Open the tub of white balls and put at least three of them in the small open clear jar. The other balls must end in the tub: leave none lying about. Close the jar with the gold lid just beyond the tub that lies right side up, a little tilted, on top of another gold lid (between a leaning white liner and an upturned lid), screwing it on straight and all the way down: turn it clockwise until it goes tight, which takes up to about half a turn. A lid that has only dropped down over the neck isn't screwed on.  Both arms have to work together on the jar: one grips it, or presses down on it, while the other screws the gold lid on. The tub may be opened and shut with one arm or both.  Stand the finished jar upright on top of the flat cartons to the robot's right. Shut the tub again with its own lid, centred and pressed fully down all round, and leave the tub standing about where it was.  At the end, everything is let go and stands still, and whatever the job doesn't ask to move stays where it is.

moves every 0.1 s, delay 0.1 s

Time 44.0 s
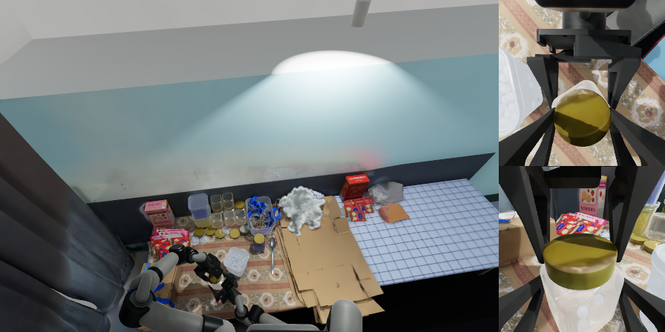C546 R450801354424508564564501577075e554766282 L452793352534589470434500425056e414697302

R500502500 L501503495499537501500e530490546
R500503500 L501501495499542501500
R501504500 L500502495499540501500
R502505499 L501503495498534500500
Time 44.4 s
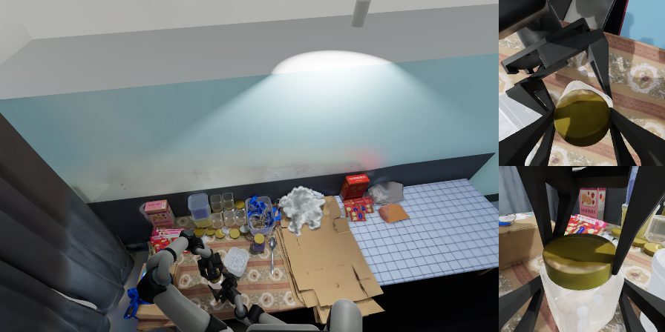C546 R449800354423507564564501577075e554766282 L451792352514590458405500469056e423695315

R502506499 L501504495498523499500e517501518
R502506500 L501504495498514499500e514496513
R502504500 L501501497499506500500
R502501501 L502499499
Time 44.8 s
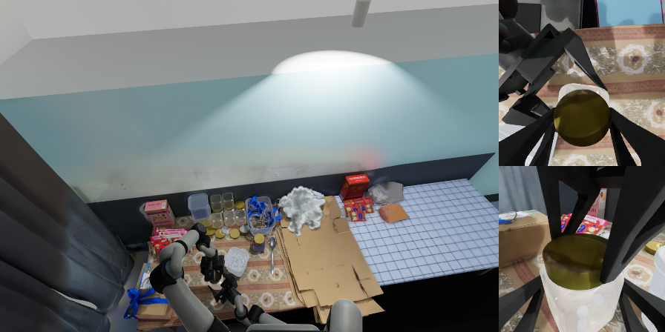C546 R449801353423508563564501577075e554766282 L451793352501589455400500497056e429696321

R501501501 L502499499
L502500498
L502500498
L502500498
L502500499
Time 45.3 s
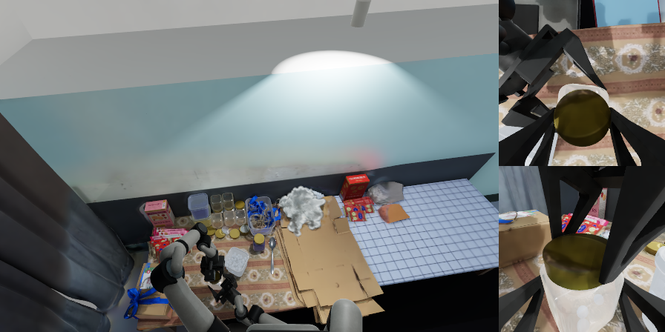C546 R449801353423508563564501577075e554766282 L451793352500589455400499498056e430696322

L502500499
L502499499
hold
hold
hold
